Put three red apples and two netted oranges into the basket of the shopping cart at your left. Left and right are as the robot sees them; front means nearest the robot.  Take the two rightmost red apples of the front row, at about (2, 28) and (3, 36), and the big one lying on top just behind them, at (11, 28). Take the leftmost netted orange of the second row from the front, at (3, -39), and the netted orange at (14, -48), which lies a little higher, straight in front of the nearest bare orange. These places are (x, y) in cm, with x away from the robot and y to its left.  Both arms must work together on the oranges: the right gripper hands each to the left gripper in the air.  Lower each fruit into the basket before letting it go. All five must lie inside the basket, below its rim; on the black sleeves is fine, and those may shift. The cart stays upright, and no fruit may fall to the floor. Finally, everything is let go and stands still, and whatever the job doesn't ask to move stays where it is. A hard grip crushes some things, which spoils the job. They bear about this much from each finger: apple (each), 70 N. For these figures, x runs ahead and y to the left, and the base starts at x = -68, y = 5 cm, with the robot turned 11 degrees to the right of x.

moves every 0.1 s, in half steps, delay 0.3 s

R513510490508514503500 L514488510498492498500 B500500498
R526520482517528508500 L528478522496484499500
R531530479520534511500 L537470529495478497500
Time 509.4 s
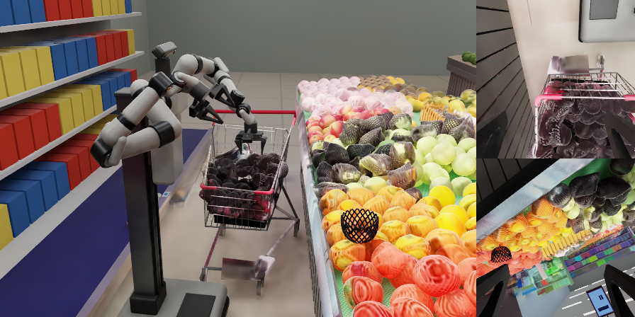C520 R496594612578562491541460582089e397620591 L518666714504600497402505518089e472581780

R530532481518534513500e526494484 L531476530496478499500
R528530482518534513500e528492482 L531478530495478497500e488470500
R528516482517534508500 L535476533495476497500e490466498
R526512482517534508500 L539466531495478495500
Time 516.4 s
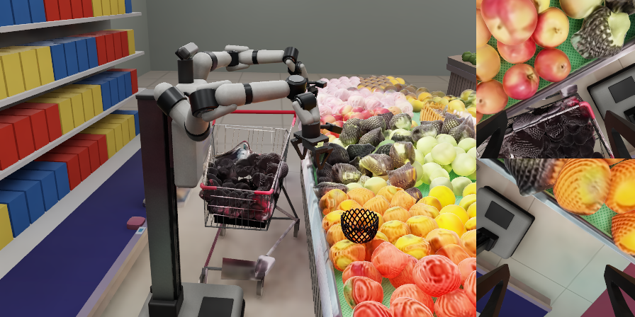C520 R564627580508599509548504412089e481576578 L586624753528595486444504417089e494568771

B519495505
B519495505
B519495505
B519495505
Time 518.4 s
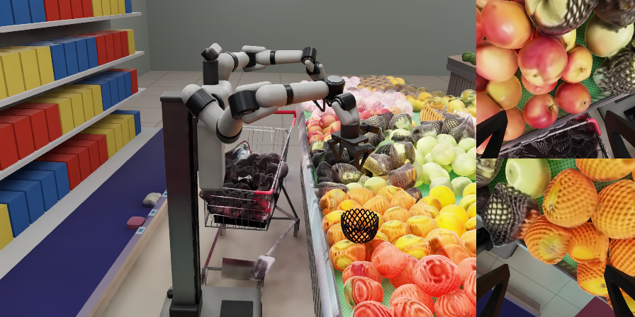C520 R593627579508599510553504415089e510576572 L607624753529595488449504414089e513568766

B519494505
B519495505
B514496504
B509497502
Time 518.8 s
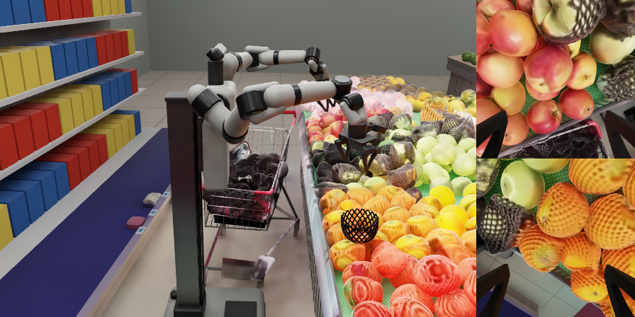C520 R599627579508599510554504416089e516576571 L610624753529595488450504414089e517568765

hold
hold
hold
hold
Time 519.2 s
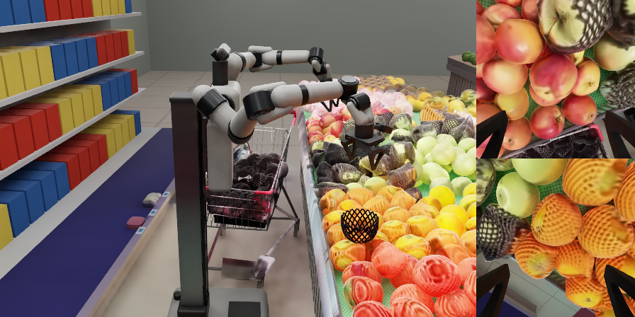C520 R603627579507599510554504416089e520576571 L613624753529595488450504413089e519568764

R502518504 L504526502500498498500
R506534508500500498500 L508552504
R504554508 L512576502
R500562504 L512582500498498504500
R500554502e506512500 L514568494
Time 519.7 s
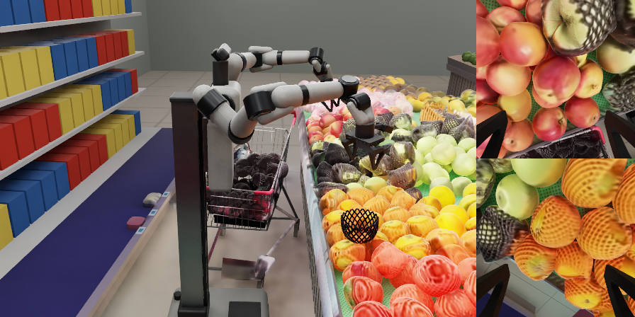C520 R604628580510599509555502417089e521578571 L615626753532594489451507413089e520570764

R500540504e504500502 L512554492
R502522500 L508536494
R506512504 L508530496
R504518504 L508526496
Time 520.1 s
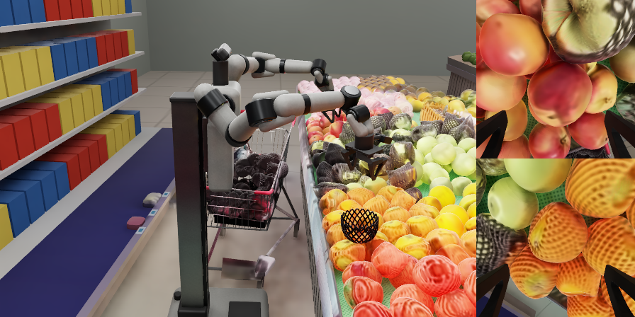C520 R604639581507599510554504416089e522582571 L617639753530595489451505413089e523576765

R500524502 L508526496
R498522500e500488500 L506522498
R500516500e500480502 L506518500
R502506496 L506514500
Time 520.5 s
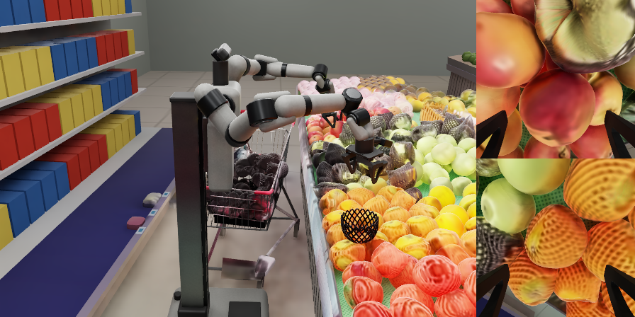C520 R605640582509599509554503416089e522582571 L619644752530595488451504413089e525578764

R506498504 L506514500
R502506502 L506514500
R502508502e502486502 L506514502
R500508502e502486502 L504508502
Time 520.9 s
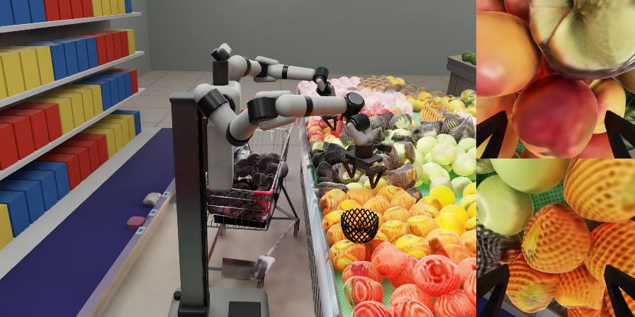C520 R605643581508599510554504416089e523580571 L619647752530595488451504413089e526580764

L502504502
R502494502
R502496502
hold
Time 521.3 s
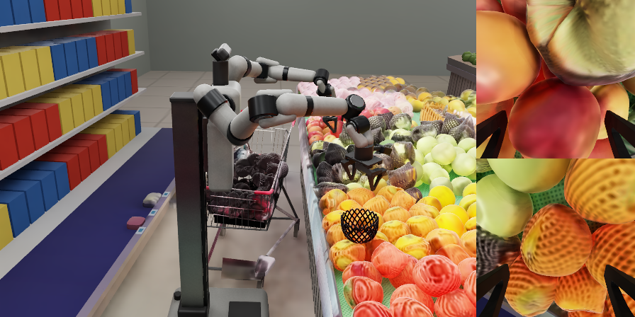C520 R605644581508599510554504416089e523579571 L620648752529595488451504413089e527581764

hold
hold
hold
hold
hold
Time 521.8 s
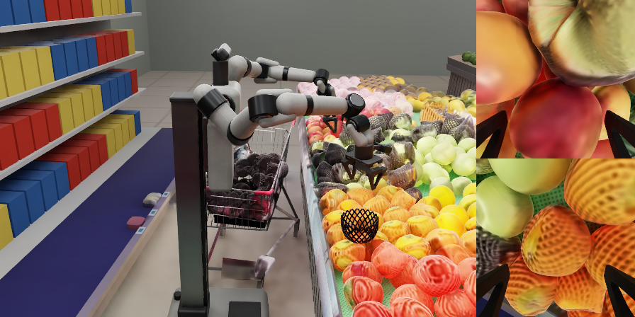C520 R605644582508599509554504416089e523579571 L620648752530595488451504413089e527581764

R500510500 L500500500500498500491
R502522502 L500500500500498500491
R502530504 L500500502500500500482
R498542502 L500500502500500498482
R498540502e508498504 L498488500500500500482
R500536502e508492506 L496476500500500500482
R500526498 L492468498500500500491
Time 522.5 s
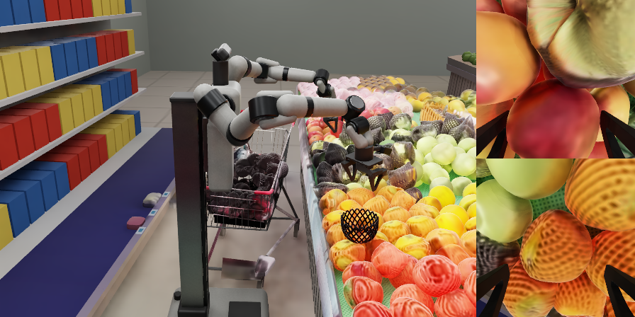C520 R606648582509599509555503416089e524580572 L620648751530595488452504413079e526581764

R504516504 L488464500500498500491
R500520502 L482460496500500498491
R498522502 L480462496
R498520500e506488506 L480466502
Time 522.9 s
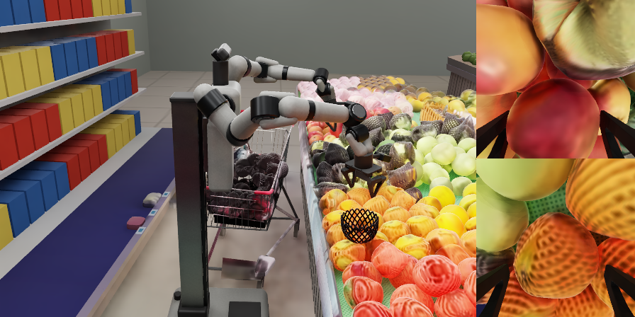C520 R606652583509599509554503416089e525580572 L618646753529595489453504412079e525580764

R500516500e506484506 L482472502
R500508496 L484476498
R502506498 L488480498
R500508500 L490482500
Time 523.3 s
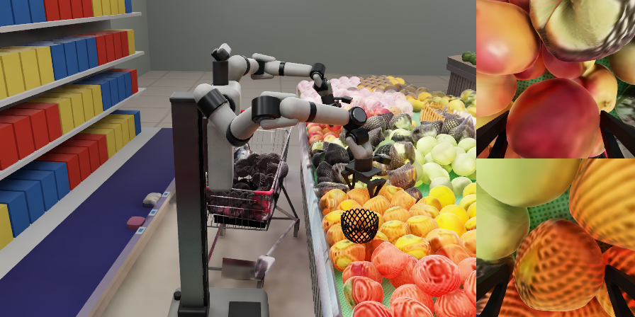C520 R606656583509599510554504416089e525580572 L615641753530595489453505412079e522576766

R500510500 L490482498
R498510498e504486506 L492482496
R498512498e506484506 L492482496
R496508496 L494484498
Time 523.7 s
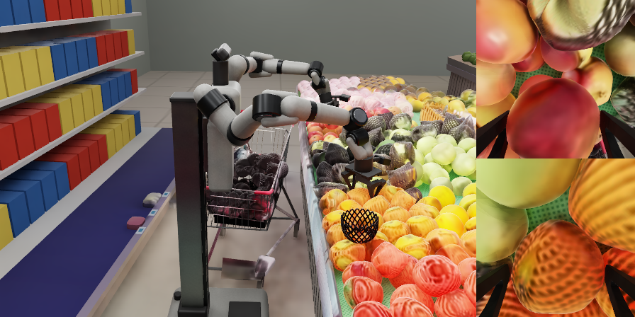C520 R607655584509599509555503416089e526579573 L612639753530595489452505412079e520575766

R498506496 L496488498
R496508496 L498490498
R496508496 L498490496
R496508496 L498492496
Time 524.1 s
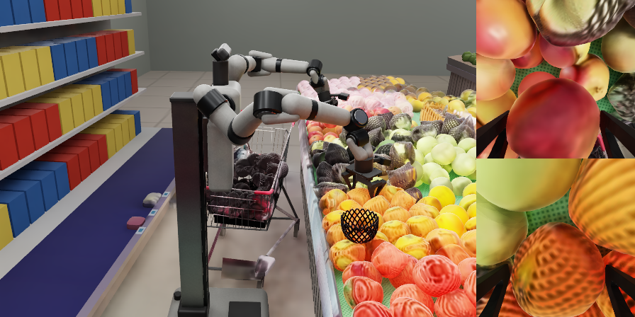C520 R607656584509599510555503416089e527577574 L611638753530595489453505412079e519574767

R496508496 L500492496
R498504496 L500492498
R498504496 L500496498
R498504498
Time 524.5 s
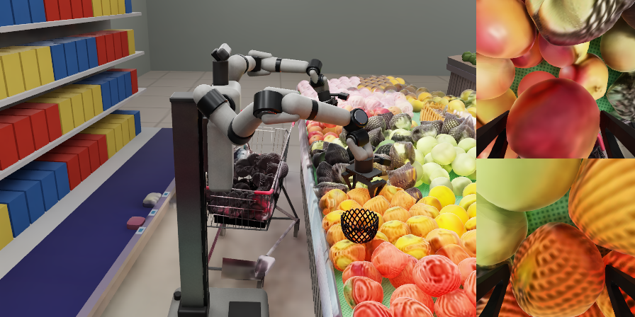C520 R607656584509599510555503416089e527577574 L611637752530595489452505412079e518573767

R498504498
R498504498
R498502498500498500491 L474504509500500502490
R498502500500498500491 L448510519502500504490
R498500502500500502482 L433514532502500504490
R500498504500500502482 L433516536504500504490
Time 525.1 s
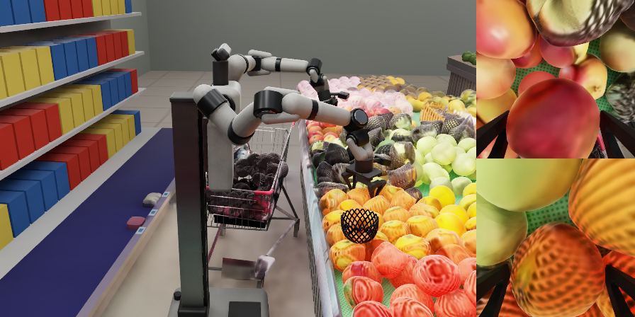C520 R607656583510599509555503417086e527577574 L610637752530595488452504412079e516572767

R500486504500500500482 L431518534502500506490
R498474504500500500482 L431518530502500506490
R500464502500500500491e496472506 L431518530502500506490
R496442502500500500491e490460504 L431518528
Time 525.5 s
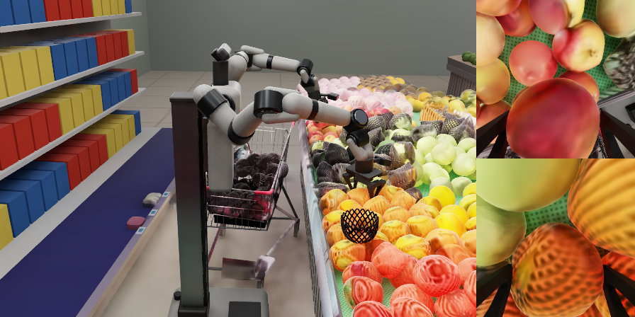C520 R607656584509599509555502417082e527576574 L597639757527596491451505413079e506567769

R494424502502500500482 L431518530502502506490
R492414508502498498491 L431518530502502506490
R494414506502496496482 L433520529502502506490
R496418518504490494482 L433522529
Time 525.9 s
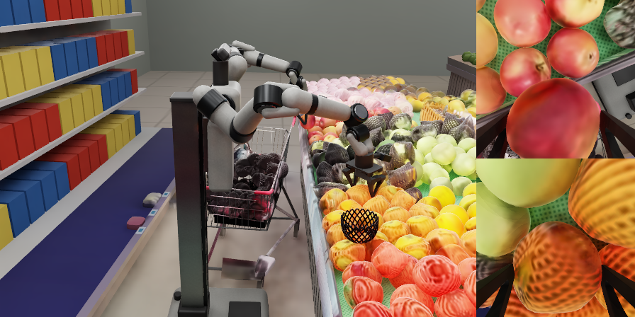C520 R606649584508599509556503417078e526572575 L582643762523597491451504413079e496562768

R501418528504484492491 L433526530504502506490
R503422542506478488491 L433530530504502506490
R507426548506474486491 L437532527504502506490
R509432554508470486490 L435540525502500506490
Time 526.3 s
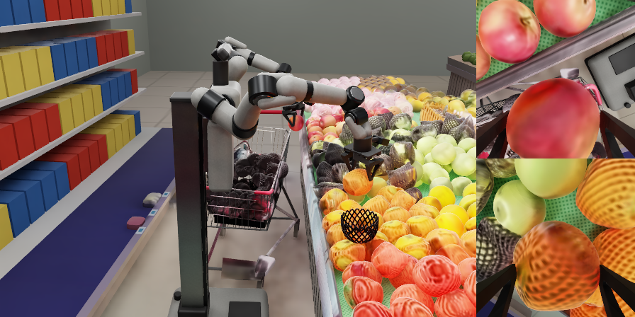C520 R604636587508599511560504420076e522565575 L569647767520598492450504414079e487557766

R511432556508468486490 L437542523502502506490
R509432560508466484490 L439544523502502506490
R509434562506466482490 L441546523502502508490
R506440566506466482490 L443550523502502508490
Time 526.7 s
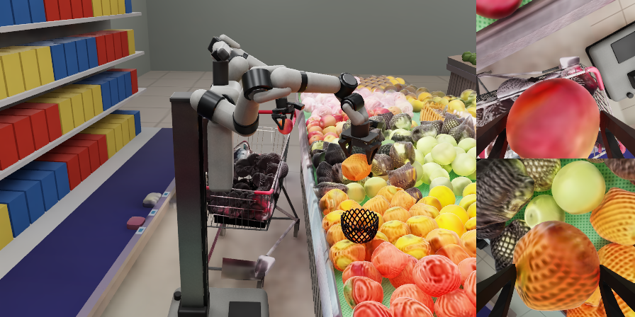C520 R604626596512598517574503433076e518561574 L557653771517598494448504414079e481555764

R504446568506466482490 L443552523504502506490
R500452570506466482490 L441552523504502506490
R498458570506466482490 L441550527504502506490
R496462572506464482490e492514490 L441550527504502506490
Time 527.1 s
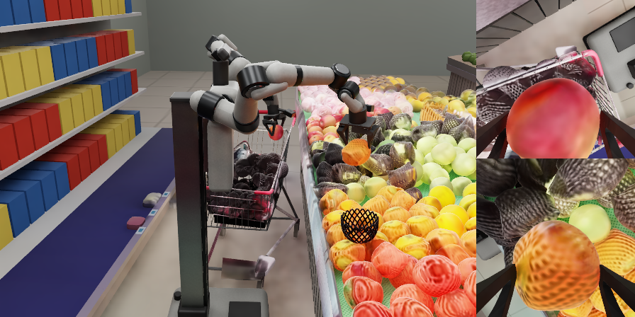C520 R605618608516596524587498451076e515560574 L547662774513599494447502416079e479554763

R494466572504466480490e494516490 L441550525504502506490
R490476572504466480490 L439550525504502508490
R490488568504468482490 L441550525504502508490
R494486570503468478490 L441552523504502508490
